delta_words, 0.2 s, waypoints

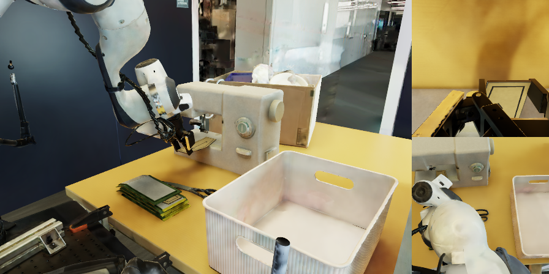R -79 408 1014, 27 91 32, -78 1 62, 53. Camera 493, 0 33 94, 100 0 0

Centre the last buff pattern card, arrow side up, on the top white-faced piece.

R left 34 up 12 near 50 ccw 1 close 40
